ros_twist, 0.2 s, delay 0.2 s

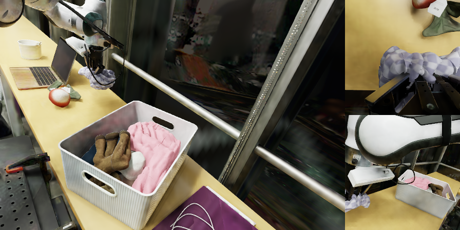R 624 525 145, 4 11 -99, -19 98 10, 16. Camera 302 -410 540, 61 63 -48, 78 -59 22

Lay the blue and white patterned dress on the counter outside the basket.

twist: {linear: {x: -0.001, y: 0.003, z: -0.129}, angular: {x: 0.03, y: -0.04, z: 0.00}}
gripper: {position: 0.000}
